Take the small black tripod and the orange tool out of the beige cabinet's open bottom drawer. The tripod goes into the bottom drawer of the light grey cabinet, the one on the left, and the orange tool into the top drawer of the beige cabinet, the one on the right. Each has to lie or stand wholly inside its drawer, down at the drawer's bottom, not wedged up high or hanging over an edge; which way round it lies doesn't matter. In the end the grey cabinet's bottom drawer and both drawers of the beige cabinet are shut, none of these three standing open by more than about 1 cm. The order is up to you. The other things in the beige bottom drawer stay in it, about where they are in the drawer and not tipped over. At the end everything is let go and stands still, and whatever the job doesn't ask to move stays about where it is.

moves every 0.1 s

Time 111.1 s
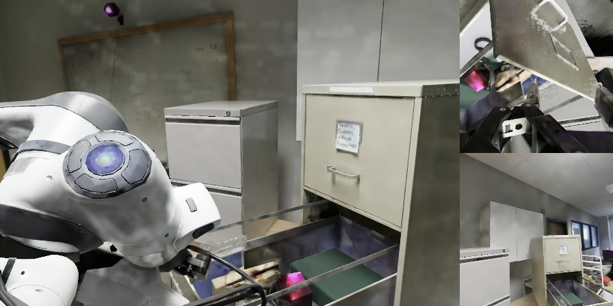C514 R474584371501575566406479525065e356539345

R471524490500499505500
R472529491499499506500
R473532492500499507500
R479532495500499507500
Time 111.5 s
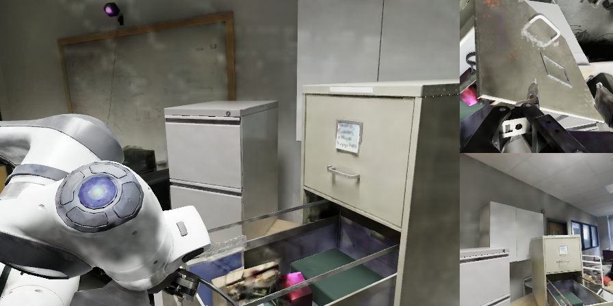C514 R469592370497576565406475525065e354541346

R484529497500499506500
R489522497500500505500
R496517498500501503500
R502513498
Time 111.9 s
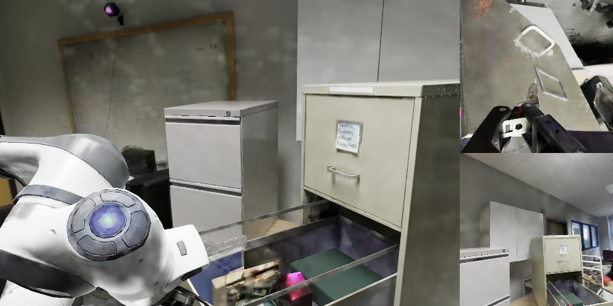C514 R466598371493576565407471524065e353542347

R504511498
R504509497
R505506498
R506503499
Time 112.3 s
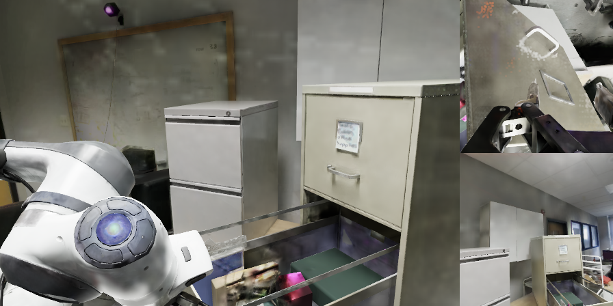C514 R468601372494576564407472524065e354541347

R507501501
R508500502
R507499502
R507499502
R507499502
R507499502
R507499502
R507499502
R507499502
R507499502
R507499502
R507499502
R507499502
R507499502
R507499502
R507499502
R512499504
R516499507
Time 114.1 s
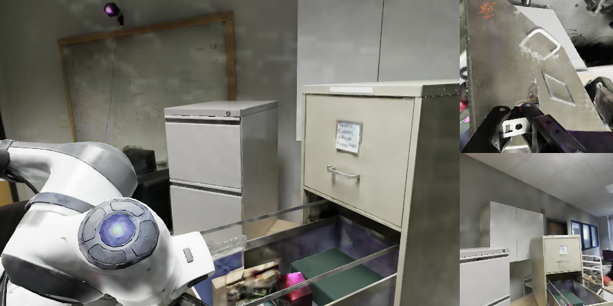C514 R469601372494577564407472525065e355540346

R521499509501501500500
R524499511
R530498514502503500500
R534497517502503500500
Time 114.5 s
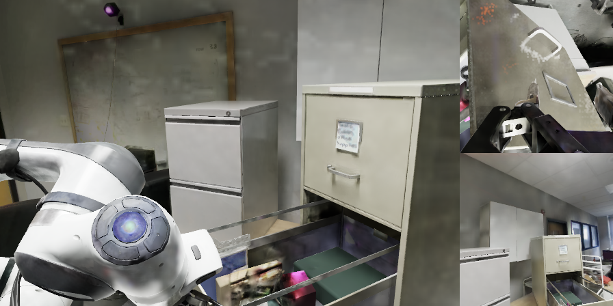C514 R472602373495577564407473524065e358538345

R543497521502504499500
R550497525502504499500
R543497521501504499500
R546496523501504499500
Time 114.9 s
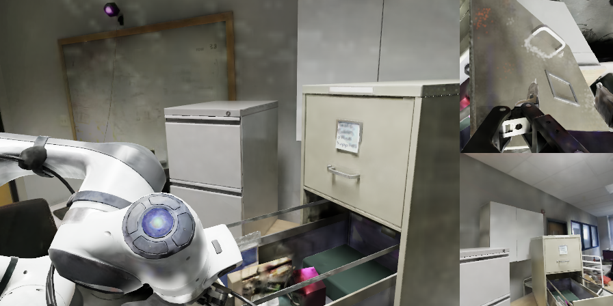C514 R481602378498576565406476526065e364534342

R548495524501504499500
R553495526501505499500
R545495522501504500500
R548494523501504499500
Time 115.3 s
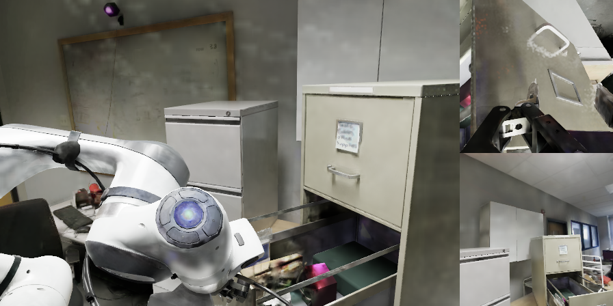C514 R491602383502576565407478528065e372529341

R550494525501504499500
R555494527501504498500
R547493523501503498500
R549493524501503498500
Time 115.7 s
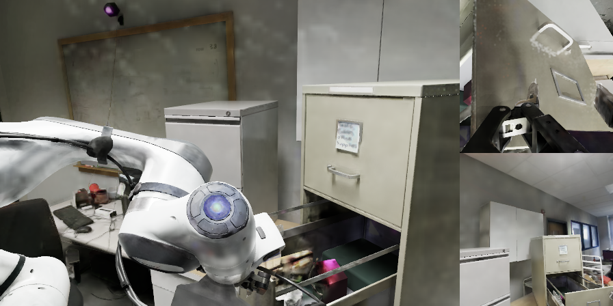C514 R502603388505576565407480531065e381525341

R552493525501503497500
R556492527501503497500
R548492523501502497500
R551492524500502496500
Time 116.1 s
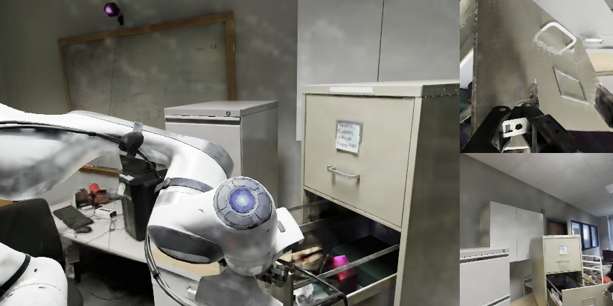C514 R511603393508576565407481533065e391521343

R554492526501502496500
R558491529501503495500
R551491524501502496500
R553491526500502495500
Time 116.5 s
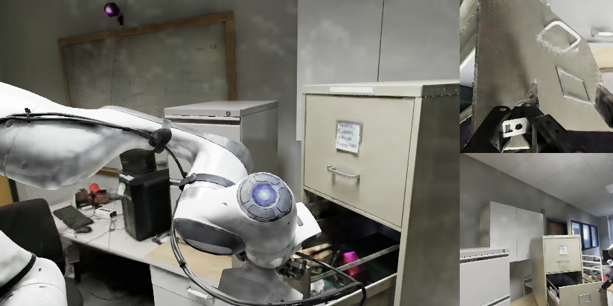C514 R521603399511576565408484535065e400519346

R555490527501502495500e546493520
R560489530501502494500
R551489525501502495500
R554489527501502495500
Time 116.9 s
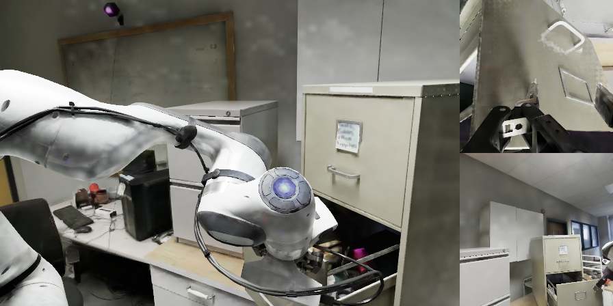C514 R532604404514576563408487536065e409517350

R557488528502503495500
R561488531502503494500
R553488527502503495500
R556487528502503494500
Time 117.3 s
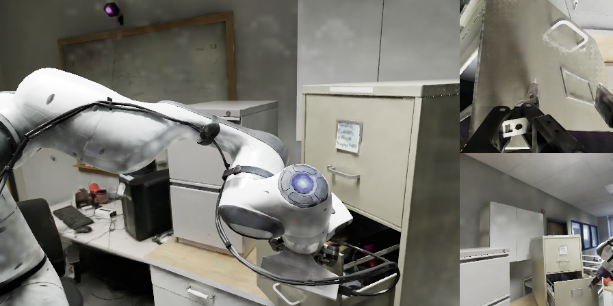C514 R542604409517575563408489538065e418517356

R558487529502503494500
R561487531502503493500
R553487527502502494500
R556486528502503493500
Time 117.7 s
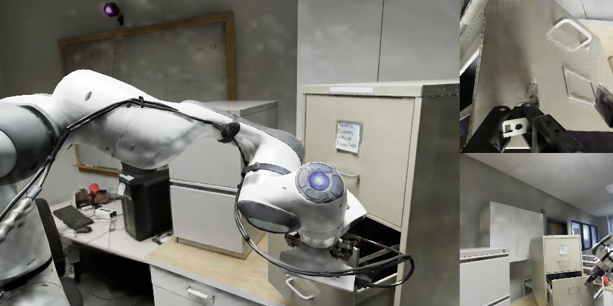C514 R552604414521575563408492539065e426517363

R559486530502503493500
R563485532502503492500
R555485528502503493500
R558485529502503493500
